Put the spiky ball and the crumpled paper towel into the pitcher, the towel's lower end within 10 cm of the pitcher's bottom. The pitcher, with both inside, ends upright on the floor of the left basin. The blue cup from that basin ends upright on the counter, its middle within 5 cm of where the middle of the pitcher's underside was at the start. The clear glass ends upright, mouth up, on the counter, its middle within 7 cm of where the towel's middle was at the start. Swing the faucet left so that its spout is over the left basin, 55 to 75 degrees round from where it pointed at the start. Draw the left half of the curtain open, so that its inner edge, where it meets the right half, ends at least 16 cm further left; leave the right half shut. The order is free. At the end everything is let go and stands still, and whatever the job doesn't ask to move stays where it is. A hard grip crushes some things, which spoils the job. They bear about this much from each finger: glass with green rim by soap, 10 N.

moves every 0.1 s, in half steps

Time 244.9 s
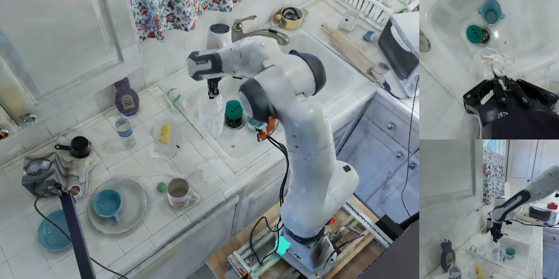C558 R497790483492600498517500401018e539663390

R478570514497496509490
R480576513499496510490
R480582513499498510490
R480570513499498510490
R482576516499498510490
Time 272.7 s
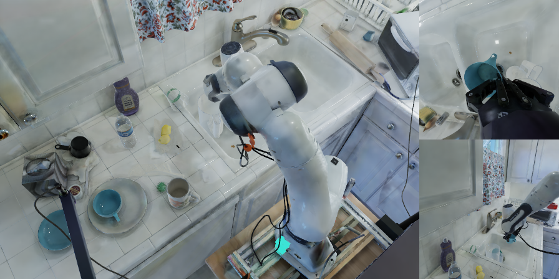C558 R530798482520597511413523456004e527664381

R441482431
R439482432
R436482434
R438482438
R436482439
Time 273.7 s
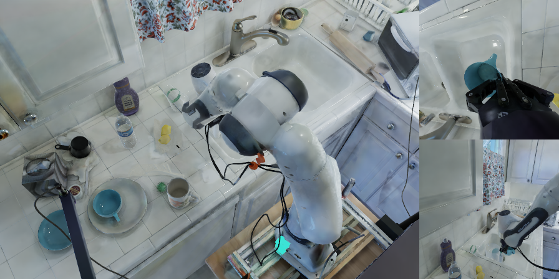C558 R506798457520597510413523456004e526658367

R436482441
R436482441
R437480443
R436480441e507488474
R436480441e508488476
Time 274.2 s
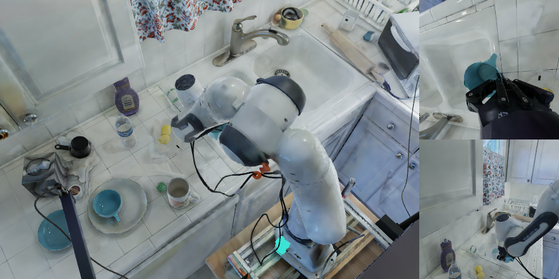C558 R493798443520597511413523456004e525657360

R438482440
R434482438
R433484436
R432486439
R452486459
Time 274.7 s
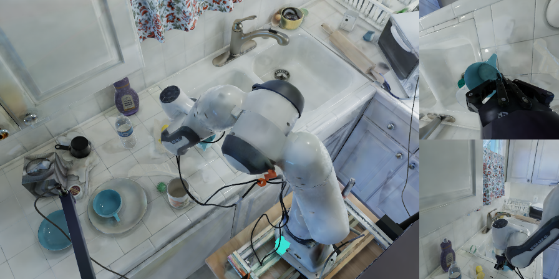C558 R481798431519598511413522456004e524656355

R461496473
R468506483
R468512487
R471514492
R477520501
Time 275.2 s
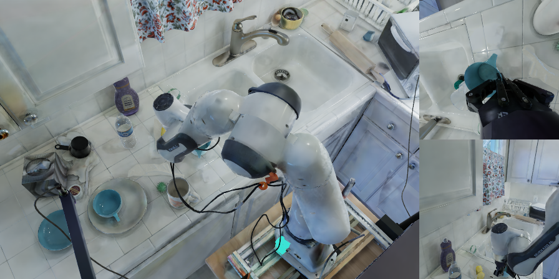C558 R477800425520598510413522455004e523656354

R479522509
R480522513
R479522519
R479522519
R477522520
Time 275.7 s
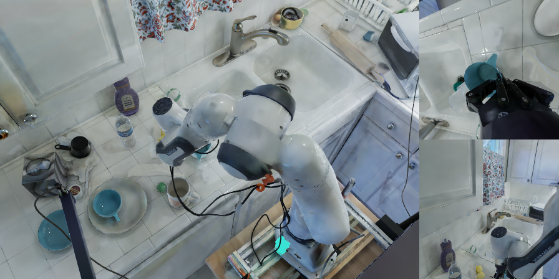C558 R477803424521597510413523455004e521658354

R479522519
R479516519
R479510519
R479506519
R477504520
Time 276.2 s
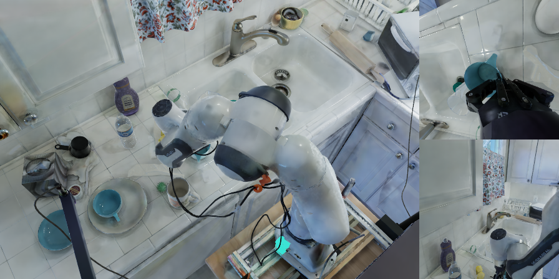C558 R477805424521597510413523456004e519660354

R482502516
R489504512
R496502505
hold
R502498496
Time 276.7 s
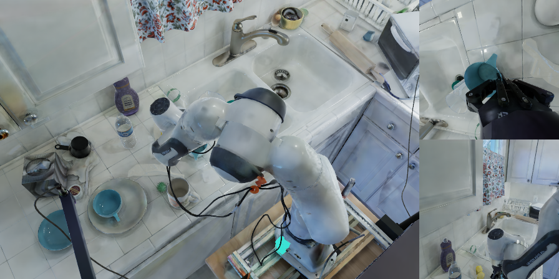C558 R474806427520597511413523457004e517662354

R504498495
R504498495
R502498496
R503498498
R503498498
R503498498
R503498498
R503498498
R503498498
R503498498
R503498498
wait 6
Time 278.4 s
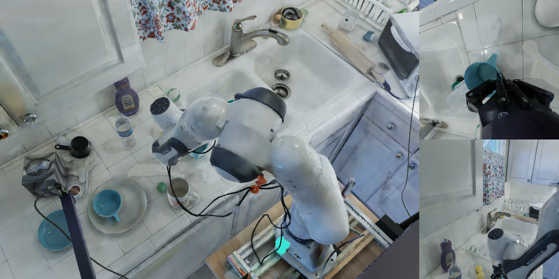C558 R475806426521597510413523457004e517662354

hold
hold
hold
hold
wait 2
R498500501502500499540
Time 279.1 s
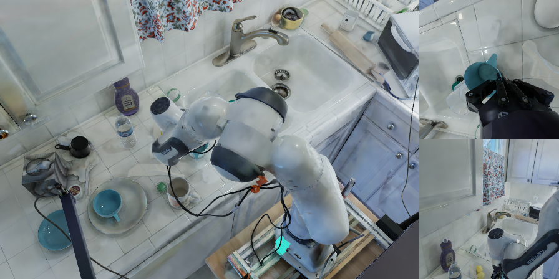C558 R475806426520597510413522457005e517661354

R498500501502500499540
R498500501502500499540
R498500501502500499530
R498500501502500499520
R498500501502500499511
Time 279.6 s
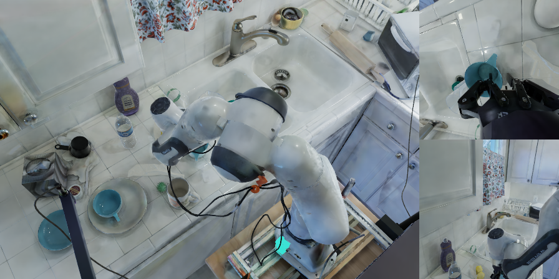C558 R475806426520597510413522457045e517661354

hold
hold
hold
hold
hold
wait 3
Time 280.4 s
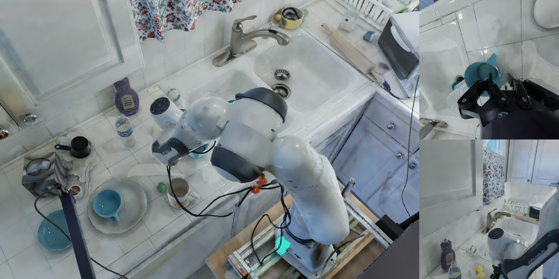C558 R474805426520597510413522457046e517661354

R501476502
R501450502
R492426488497496499500
R484410472493492500500
R470422446485478503500
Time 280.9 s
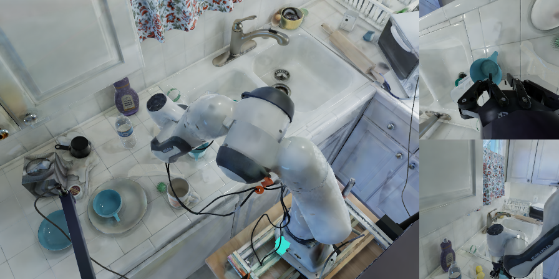C558 R473797426521597512414524455046e521658352

R460440428479466501500
R453464416477456501500
R450480411474452500500
R461490432481462500500
R459492433479462501500
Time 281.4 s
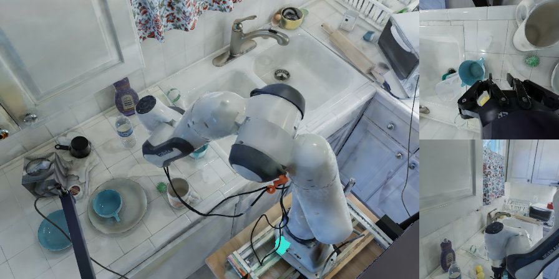C558 R465792413520598507427519434046e526654351

R456490428477458501500
R464490440479466501500
R454488432478464502500
R453490431475462502500
R458490439478468502500
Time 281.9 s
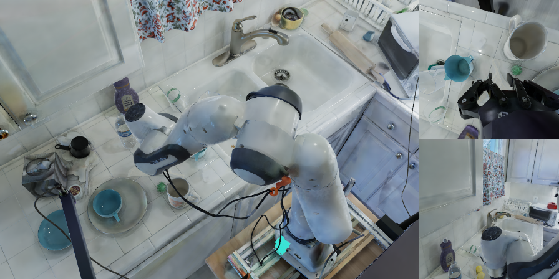C558 R459791402520598503444514418046e526654349

R460490442478470502500
R465492449479472501500
R467494452481474503500
R467496457482478502500
R473498465485482503500
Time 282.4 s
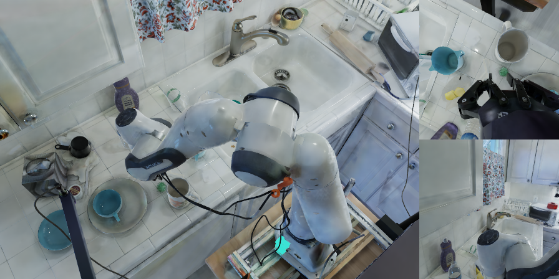C558 R454790393520598499458508410046e525654349

R477502472485486503500
R480508477487488501500
R481512479487488501500
R480514480487490501500
R480516480488490500500
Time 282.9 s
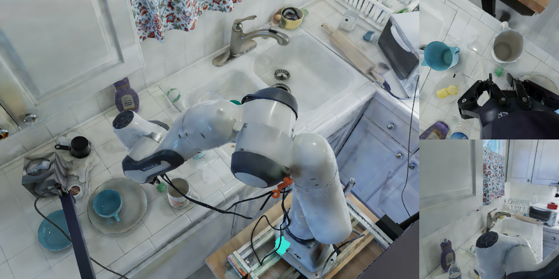C558 R452791390520598497464504407046e525655348

R481516481488490500500
R481514486490492499500
R484510489491496501500
R486508493491498501500e491508515
R487506492491498501500e494506516
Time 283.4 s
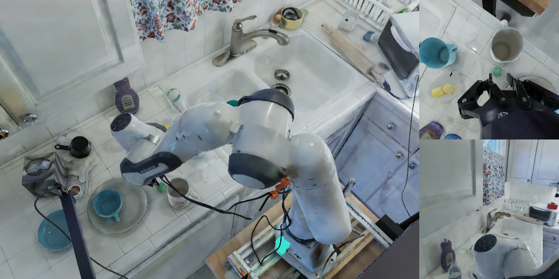C558 R451792389520598496467504406046e523656348

R488504493491498501500
R491502497494498502500
R491502497494498502500
R495504496
R497504495
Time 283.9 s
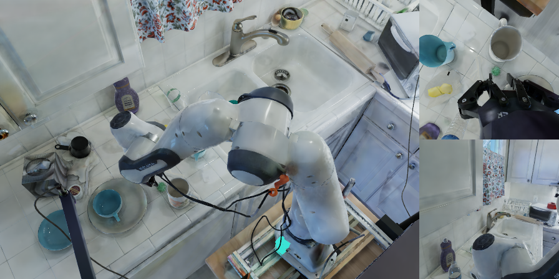C558 R450792388520598493467500405046e523656350

R498504497
hold
hold
hold
hold
hold
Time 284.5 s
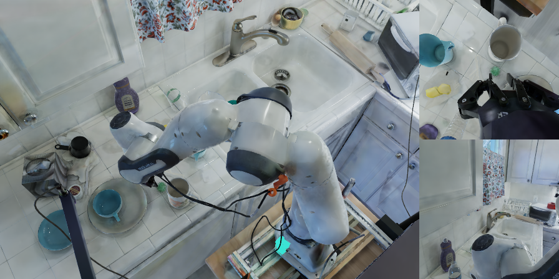C558 R449793388520598493468500405046e522657350

R503520501500500500515
R504542502500500500515
R506560501500500500512
R505566504
R503564505
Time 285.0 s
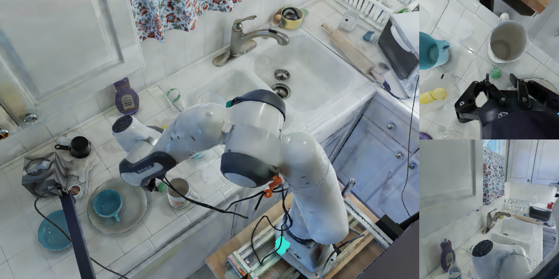C558 R451799387521597491467499405061e519659350

R500548504
R499538503
R497528502
R497524502
R498524504
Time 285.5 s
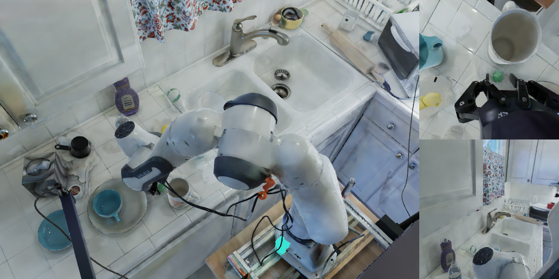C558 R451805387522597492467499405061e516662350

R498524504
R499524503
R499522503
R498516504
R498510504
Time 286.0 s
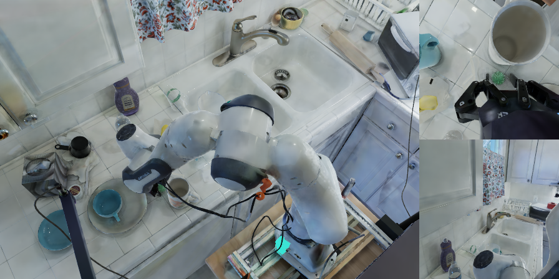C558 R452809387522597492467499405061e514664351

R498506504
R495504503
R495504503
R495504503
R498504501
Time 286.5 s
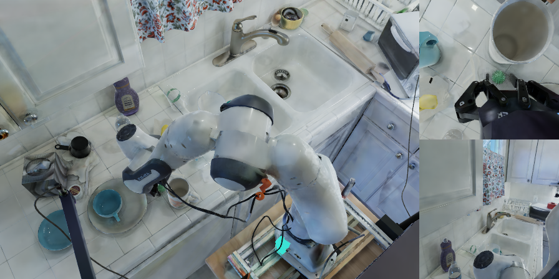C558 R451809387521598492467499405061e514664351

hold
R504502500
R504500500
R504500500
hold
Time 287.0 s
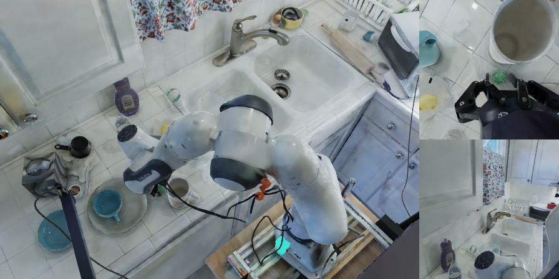C558 R451810388520598493468500405061e514664351

hold
hold
R500496500
R499496498
R499496498
R500496500
R499496498
R499496498
R500496500
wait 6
R503500498500500500460
R503500498500500500460
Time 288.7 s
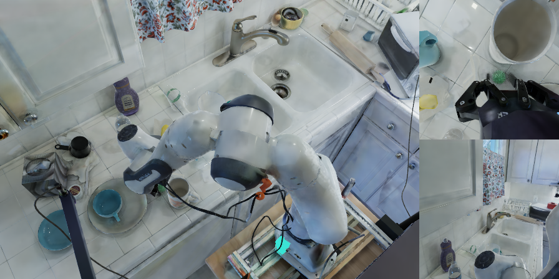C558 R451810388520598493468499405053e514664351

R502500499500500500460
R500500500500500500460
R500500500500500500463
R500500500500500500471
R500500500500500500471
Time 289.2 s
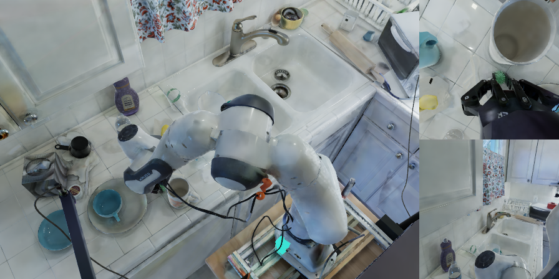C558 R451810388520598493467499405029e515663351

R500500500500500500471
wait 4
R497474502502500503490
R495448503504502509490
R493414507507502515490
R494386509509504518490
R501370516511504521490
R508366519512506523490
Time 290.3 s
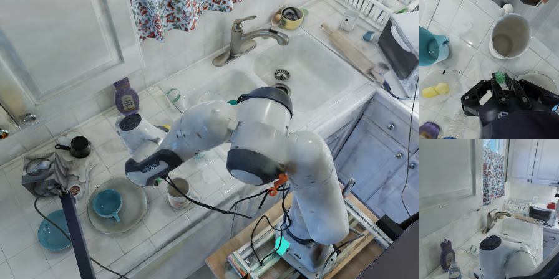C558 R448794390509599495467498406028e524656351

R528390536512508518490
R544416550510510515490
R552442559509512511490
R556468568508512509490
R558486575509512506490
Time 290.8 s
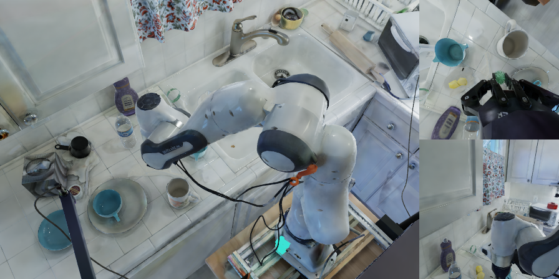C558 R455780399500600498461498408029e540647353

R559496581508510505490
R545498562507506503490
R544498564507504503490
R545496569507504503490
R550496582507504503490
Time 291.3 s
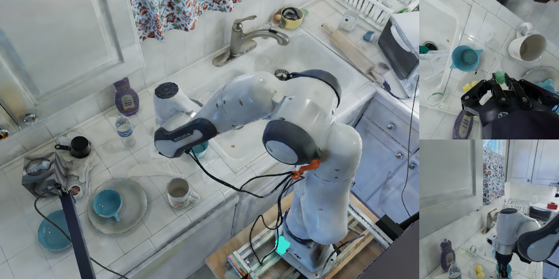C558 R464780411497600499456498410028e544646356

R541496567507504503490
R541496571507504503490
R540498572507504503490
R543500582505506504490
R533500566505504504490
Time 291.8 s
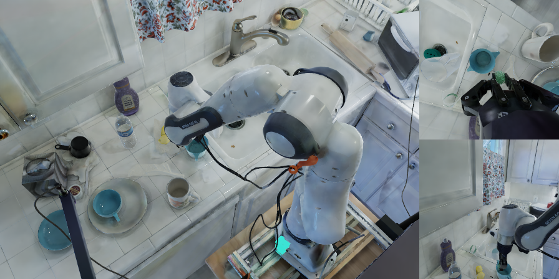C558 R471781422495600501453499412029e546646358

R532504572504506502490
R530508576503508501490
R532510589502510499490
R522510579503508498490
R519514588504508495490
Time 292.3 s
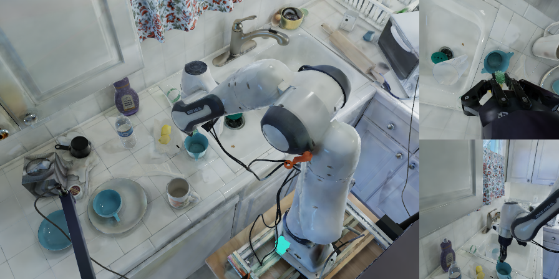C558 R480781434493600501448497415029e546646361

R518518593504508495490
R521520603501510494490e445532536
R516518587500508493490e451530534
R517520589500508493490
R514520591500508493490
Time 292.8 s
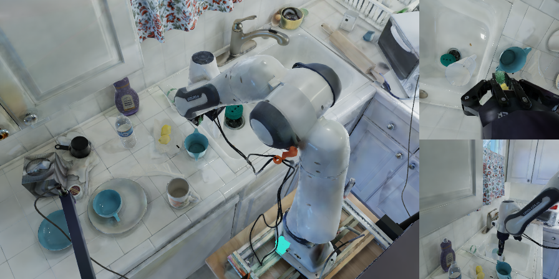C558 R485783448494600502443498418029e541649366

R514524598498508494490
R509522580498506494490
R510524586497508492490
R512526588497508492490
R515526600497510492490
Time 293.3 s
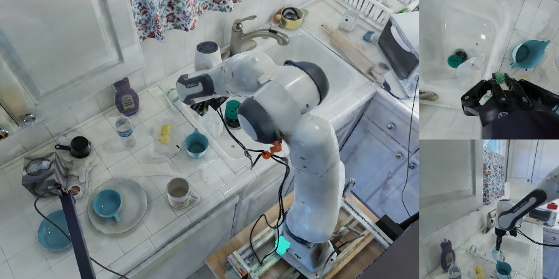C558 R490785461496600502438499422029e536654371

R508524583498506494490
R510526586498506494490
R511528591498508494490
R515528600497510495490
R510526582497506495490
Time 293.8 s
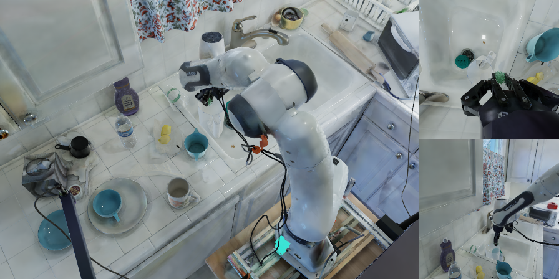C558 R495787475497600501433499426029e531660378

R511538583497506495490
R510550582497508495490
R508556583496510493490
R507576574498506494490
R502594563498502494490
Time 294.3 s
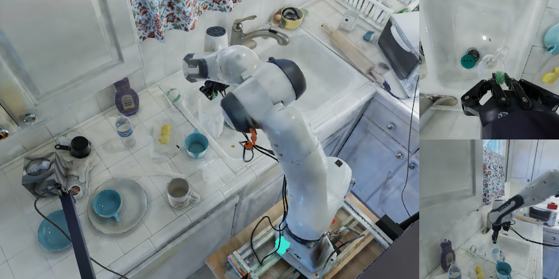C558 R499792486498600500429499430029e528667386

R496586545
R491594534
R488598529
R487586525
R489588524e487562539
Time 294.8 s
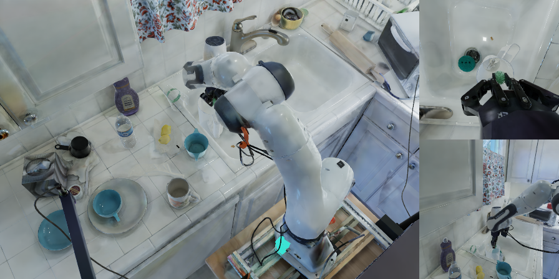C558 R500808488500600499429499430029e524677393

R491584523e489560538
R491578523
R492566522
R492558522
R490550521
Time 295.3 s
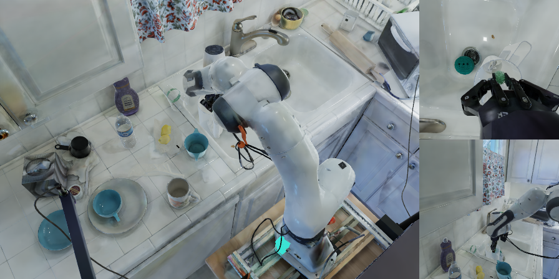C558 R500818489500600499429499430029e523683397

R489546519
R490544518
R492542517
R492540517
R492540517
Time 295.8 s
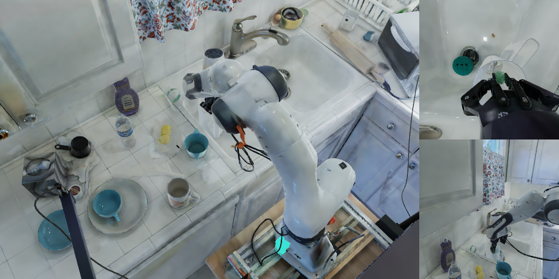C558 R500823489500600499429499430029e522686398

R492538517
R491534515
R491528515
R491524515
R493520514
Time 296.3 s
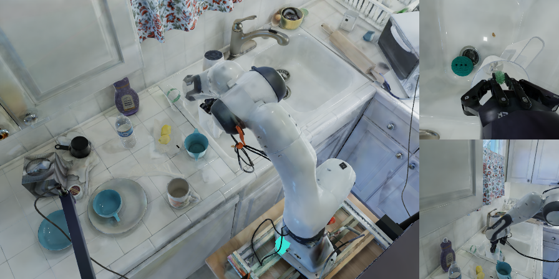C558 R500825489500600499429500430029e522688399

R493520514
R494518513
R497514509
R497508507
hold
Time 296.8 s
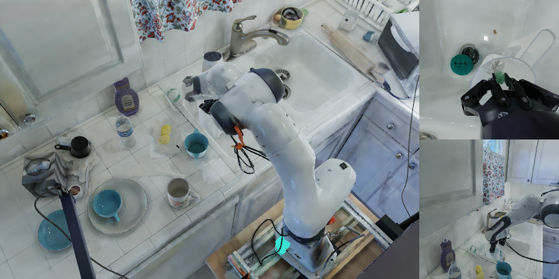C558 R499828491500600500429500430029e522691400

hold
R501496497
R502496496
R502496496
R502496496
R502496496
R502496496
R501496494
R501496494
R501496494
R501496494
R501496494
R501496494
R501496494
R501498494
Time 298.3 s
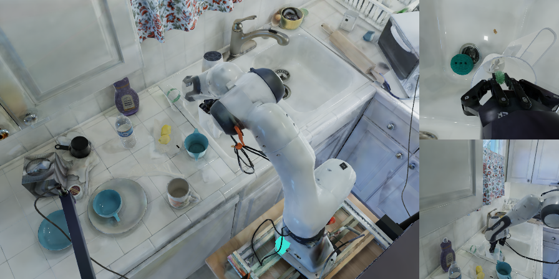C558 R499827492500600500429500430029e522691400

hold
hold
hold
hold
hold
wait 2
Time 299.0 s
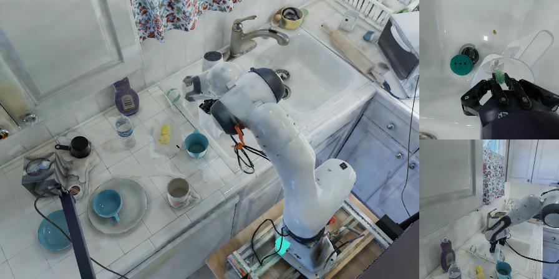C558 R499827491500600500429500430028e522691400

R499500503500500500514
R499500503500500500509
R501500502500500500509
hold
hold
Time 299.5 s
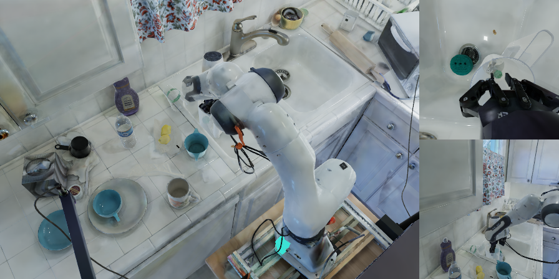C558 R499827491500600500429500430037e522691400

hold
hold
hold
hold
hold
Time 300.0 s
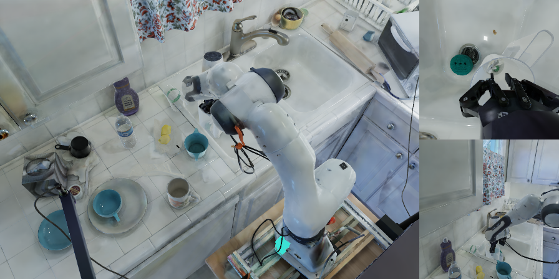C558 R499827491500600500429500430037e522690400

hold
R499474503
R499446503
R501410502
R504384495
R501368487
R501364483
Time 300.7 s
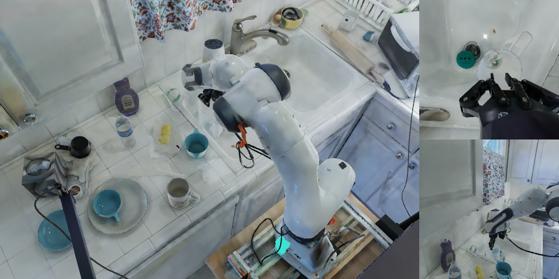C558 R497811494498600501429499429037e524682396

R481378479506504501500
R463394479514510507500
R443420475520514513500
R431440478527516516500
R434460479525516517500
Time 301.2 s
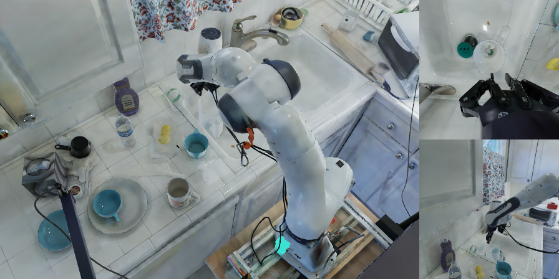C558 R489793493491599510427500431037e526671388

R430466481526516519500
R427464483526518521500
R431464485525516520500
R432464487523516521500
R437466488522514519500e504482481
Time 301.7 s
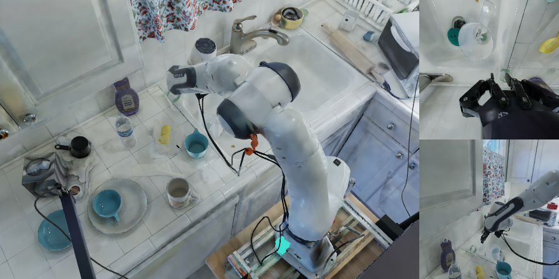C558 R474786492480594529422502438037e525667382

R446470490519514519500
R453474490515512516500
R464478492511510514500
R471482495509508511500
R475486495508508509500
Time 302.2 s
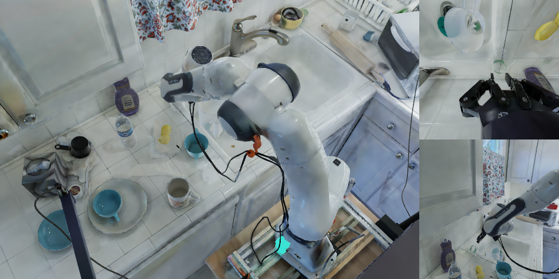C558 R466783491474589538419502441037e525666380

R476490496507508507500
R477492494507508507500
R474494493507506507500
R474496493507506507500
R480498494506506506500
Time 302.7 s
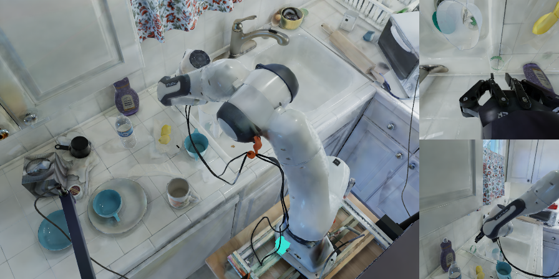C558 R462781490471586543418501443037e525666380

R486500497503506505500
R492502498502504503500
R494502499
R494502499
R494504499
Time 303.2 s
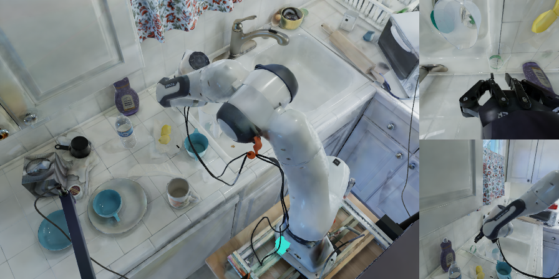C558 R461780490471585544417501444037e524666379

R494504499
R496504500
hold
R499502503
R500502504
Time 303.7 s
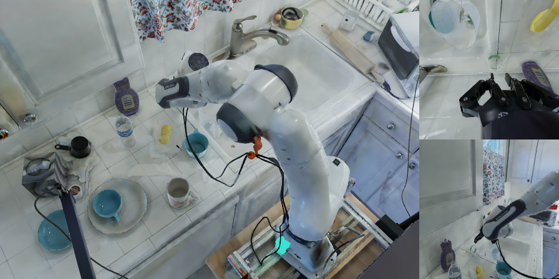C558 R461780490471585544417500445037e524666379

R500502504
R500502504
hold
hold
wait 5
R495506503500500500540
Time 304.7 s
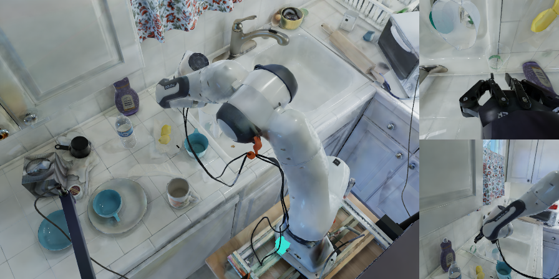C558 R461781490471585545417500445039e524666380

R494512506500500500540
R494514506500500500538
R495516508500500500528
R495518510500500500519
R495516510500500500509
